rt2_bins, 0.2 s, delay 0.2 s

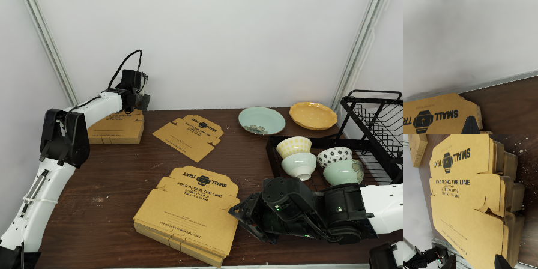R 134 -93 119, 45 63 -63, -24 -60 -76, 39. L 691 259 102, 83 9 -55, -11 -94 -31, 0. Camera -191 -15 654, 76 1 -65, 0 -100 -2

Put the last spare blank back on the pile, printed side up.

0 128 128 128 128 128 128 146 128 128 128 128 128 128 255
